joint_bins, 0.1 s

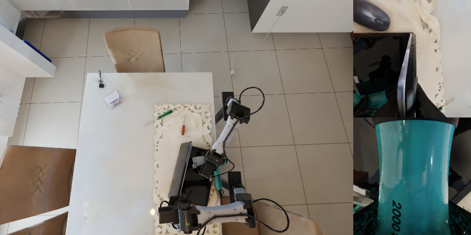R joints 63 120 92 -58 -4 52, 177 104 51, -3 10 -99, 17 -98 -10, 80. L joints 4 105 108 -84 4 -72, 366 290 212, 16 -5 -99, 95 -25 16, 14. Camera 362 95 1143, 0 -24 -97, -100 0 0

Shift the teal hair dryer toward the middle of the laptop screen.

128 125 124 132 127 129 107 128 128 128 128 128 128 0
